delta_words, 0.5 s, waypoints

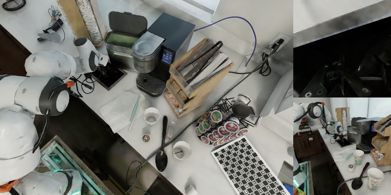R -300 896 645, 12 99 12, -51 -4 86, 56. Camera 1166, 0 89 45, 100 0 0

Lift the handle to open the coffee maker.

R right 17 up 118 near 45 tipaway 3 ccw 4 tipright 4 close 16
